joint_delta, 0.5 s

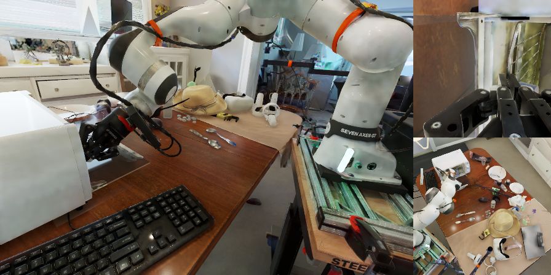R joints -24 63 54 -102 66 172 -46, 659 340 72, 32 78 -54, 21 50 84, 7. Camera 248 651 356, 25 -87 -42, -95 -31 8

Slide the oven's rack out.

R393468524402510490450494
